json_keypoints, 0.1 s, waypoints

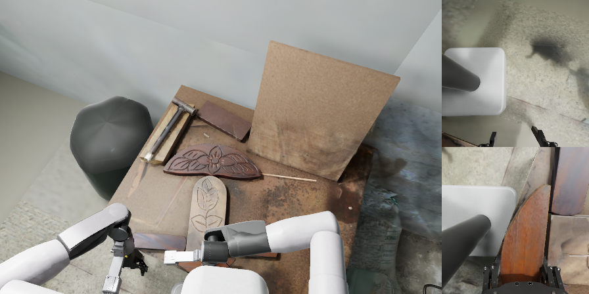R 218 73 59, 0 12 -99, 100 0 0, 63. L 176 316 112, -37 1 -93, 1 100 0, 70. Camera 27 33 1292, 48 0 -88, 5 -100 2
{"right": {"points": [218.1, 59.0, 178.2, 175.9, 72.8, 59.2, 259.2, 73.1, 58.8]}, "left": {"points": [219.9, 314.8, 223.6, 176.4, 360.7, 112.0, 175.2, 270.3, 111.9]}}

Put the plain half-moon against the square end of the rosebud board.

{"right": {"points": [217.7, 60.3, 178.5, 183.2, 74.0, 59.4, 251.5, 74.3, 59.2]}, "left": {"points": [219.8, 314.8, 223.5, 176.2, 360.6, 112.0, 175.0, 270.2, 111.9]}}
